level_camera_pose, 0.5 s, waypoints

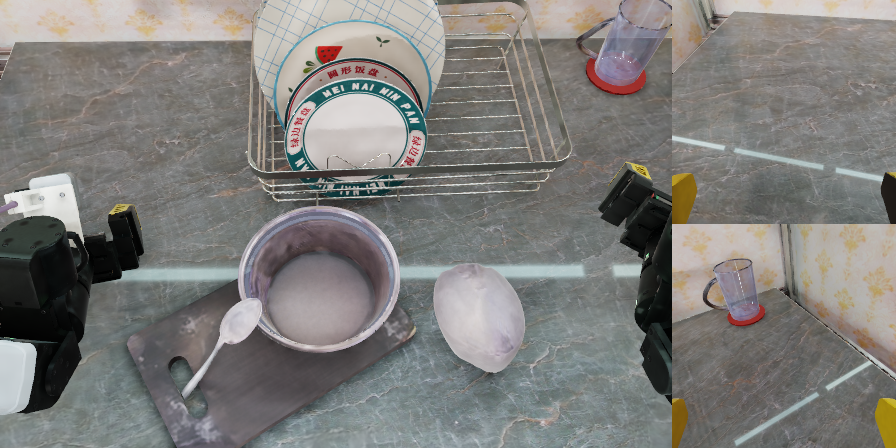R 369 547 370, 44 27 86, 87 10 -48, 93. L -314 623 389, -22 39 89, 97 3 23, 93. Camera 707, 0 85 52, 100 0 0
R592637342544527586587510452093 L422656347478539589597503523093

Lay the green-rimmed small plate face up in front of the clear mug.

R586633346527531591595506469024
